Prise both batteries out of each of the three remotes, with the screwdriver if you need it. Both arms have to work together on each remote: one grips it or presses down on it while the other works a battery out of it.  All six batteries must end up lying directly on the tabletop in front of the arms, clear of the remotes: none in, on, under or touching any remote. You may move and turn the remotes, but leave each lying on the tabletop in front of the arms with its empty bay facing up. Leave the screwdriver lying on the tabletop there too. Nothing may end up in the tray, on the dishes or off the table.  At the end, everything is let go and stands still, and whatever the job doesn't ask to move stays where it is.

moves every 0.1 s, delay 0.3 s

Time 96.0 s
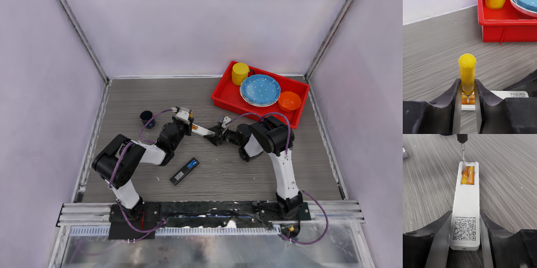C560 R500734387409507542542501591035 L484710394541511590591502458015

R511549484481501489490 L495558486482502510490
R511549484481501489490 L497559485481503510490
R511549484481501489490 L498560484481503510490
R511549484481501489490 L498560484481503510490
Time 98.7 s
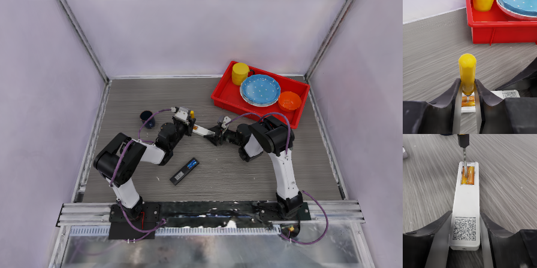C560 R501734387409507542542501591035 L487710394549509587587497451015

R511549484481501489490 L487559488482497514490
R511549484481501489490 L487559488482497513490
R511549484481501489490 L488559488482497513490
R511549484481501489490 L488559488482497513490
R511549484481501489490 L487559488482497514490
R511550484481501489490 L487559487482497513490
R511549484481501489490 L487559487482497513490
R511549484481501489490 L488558487482497513490
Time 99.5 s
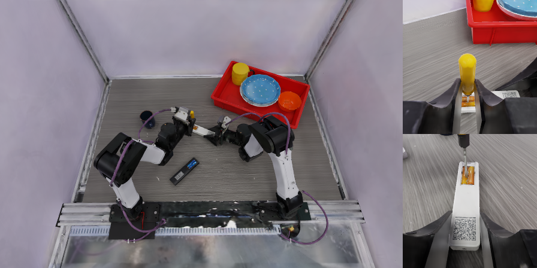C560 R501734387409507542542501591035 L487710394549509587587497451015

R511549484481501489490 L488559487481497514490
R511549484481501489490 L487544491483499511490
R511549484481501489490 L487527495486500508490
R511549484481501489490 L492524493487502506490
R511549483481501489490 L497522492487503505490
R511549484481501489490 L506524489487505503490
R511549484481501489490 L512524486487507502490
R511549484481501489490 L511533486488505503490
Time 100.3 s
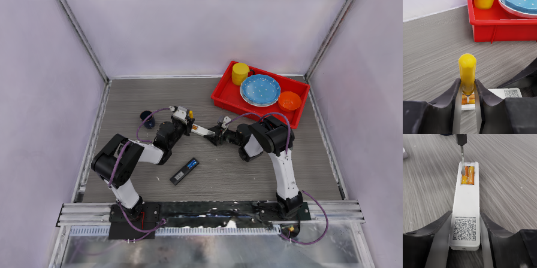C560 R501734387409507542542501591035 L485710393550511586587497450015

R511549484481502489490 L510540486488503505490
R511549484481502489490 L507544487488501506490
R511549484481502489490 L503547489487500507490
R511548485481502489490 L496549489486498509490
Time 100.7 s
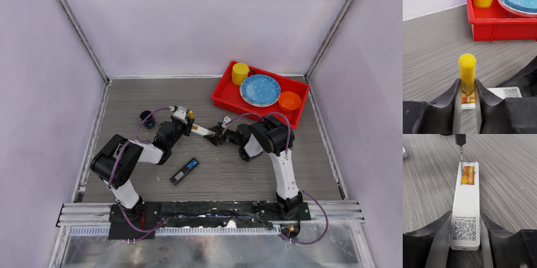C560 R500734387409507542542501591035 L485710393550511586587497450015

R511548485481501489490 L492551490485497511490
R511548485481501489490 L490553490484497512490
R511548485481501489490 L488555490483496512490
R511549484481502489490 L486557490483495513490
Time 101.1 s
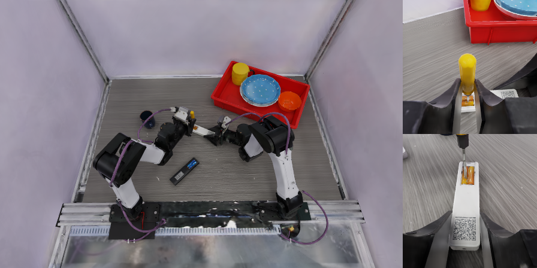C560 R501734387409507542542501591035 L487710393551509586586497449015

R511549484481501489490 L484559490483495514490
R511549484481502489490 L484559490483495514490
R511549485481501489490 L485559490482495514490
R511549484481501489490 L486559488482496514490
R511549484481501489490 L486559488482496514490
R511549484481501489490 L486558488482496514490
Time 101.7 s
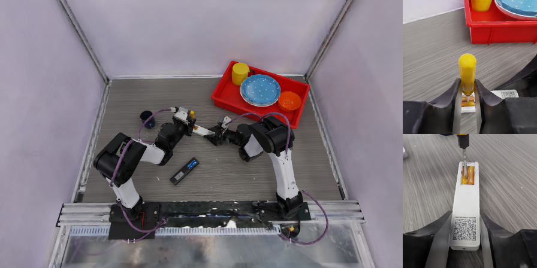C560 R501734387409507542542501591035 L487710393550509586586497450015

R511549484481501489490 L486558488482496514490
R511549484481501489490 L487557488483496514490
R511549484481501489490 L487557488482497514490
R511549484481501489490 L487557488482497514490
R511550484481501489490 L487557487482497514490
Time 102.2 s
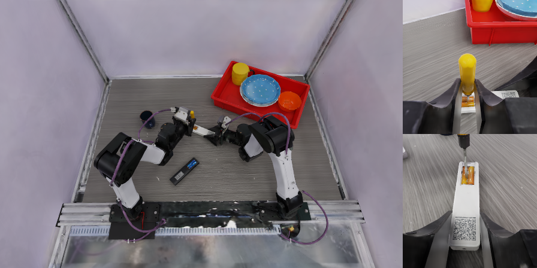C560 R501734387409507542542501591035 L487710394550508586587497450015

R511549484481501489490 L487557487482498514490
R511549484481501489490 L490542490486498510490
R511549484481501489490 L494528493491499507490
R511549484481501489490 L497515496495500504490
R511549484481501489490 L500502499499500500490
R511549484481501489490 L500490499
R511549484481501489490 L500479499
R511549484481501489490 L499482500498498503490
R511550484481502489490 L498486502499496504490
R511550484481502489490 L500490505501496503490
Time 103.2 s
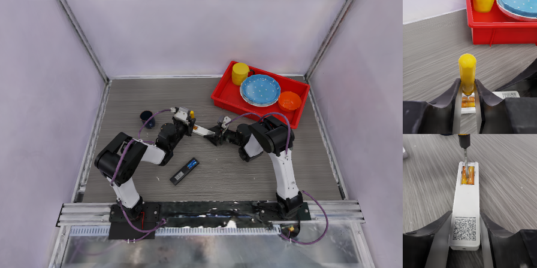C560 R501734387409507542542501591035 L487710394549508587587497451015

R511549484481502489490 L501493506502497502490
R511549485481502489490 L501495506502498502490
R511548485481502489490 L501496506502498501490
R511548485481502489490 L501496506502498501490
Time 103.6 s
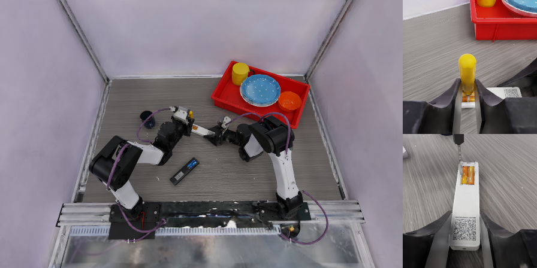C560 R500734386409507542542501591035 L485710393547513587588498453015

R511549485481502489490 L501496506
R511549485481502489490 L502496505
R511548485481502489490 L502496505
R511549485481502489490 L502496505
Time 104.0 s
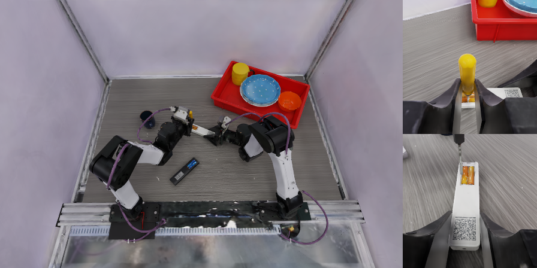C560 R500734386409507542542501591035 L485710393546512588589498454015

R511549485481502489490 L502496505
R511548485481502489490 L502496505
R511549485481502489490 L502496504
R511549485481502489490 L502494503
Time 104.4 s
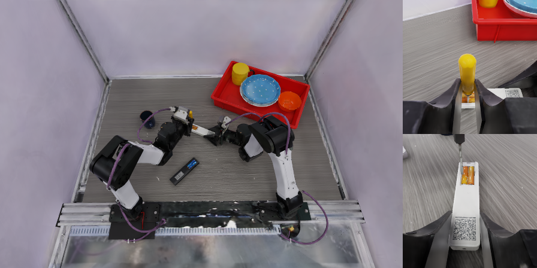C560 R500734386409507542542501591035 L485710393546512588589498454015

R511549485481502489490 L502495502
R511549485481502489490 L502495501
R511549485481502489490 L502495500
R511549485481502489490 L502495500
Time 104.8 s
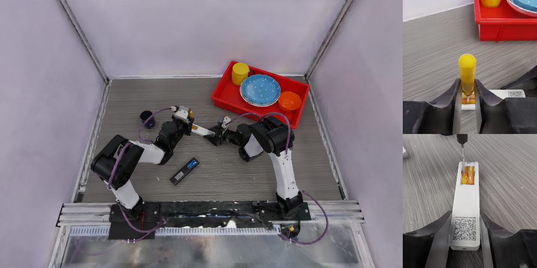C560 R500734386409507542542501591035 L485710394544513589590500455015

R511549484481502489490 L502495500
R511549485481502489490 L502495500
R511549485481502489490 L501495500
R511548485482502489490 L501495500
R511549485481502489490 L501495500
R511549485481502489490 L501496500
R511548485482502489490 L501496500
R511549485481502489490 L501496500
R511549485481502489490 L501496500
R511548486482502489490 L501496500
R511549485481502489490 L500496500
R511549485481502489490 L500496500
R511549485481502489490 L498496502
R511549485481502489490 L495497503
R511549485481502489490 L492497505
R511549485481502489490 L493497504
R511549485481502489490 L494497504
R511549485481502489490 L494497503
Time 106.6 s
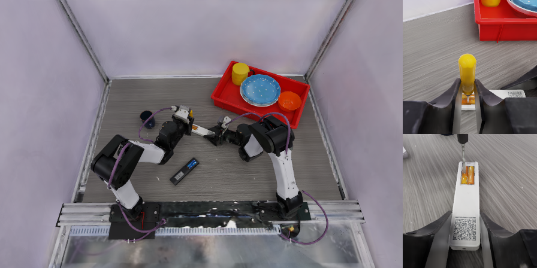C560 R500734386409507542542501591035 L485710394544513589589500455015

R511549485481502489490 L496497502
R511549485481502489490 L496498502
R511549484481502489490 L496498502
R511549484481502489490 L496498502
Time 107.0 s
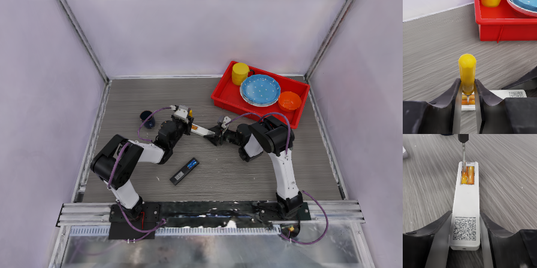C560 R500734386409507542542501591035 L484710395545513588589500455015

R511549485481502489490 L498499501
R511548485482502489490
R511548485482502489490
R511549485481502489490
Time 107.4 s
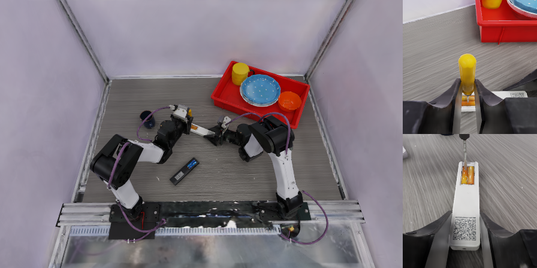C560 R500734386409507542542501591035 L484709395545512589589500455015

R511548486482502489490
R511548485482502489490 L502501498
R511548485481502489490 L505501496
R511548485482502489490 L507501495
R511548486482502489490 L509501494499499501490
R511548485482502489490 L509501494
R511548486482502489490 L507501495
R511548485482502489490 L503501497
R511548485482502489490
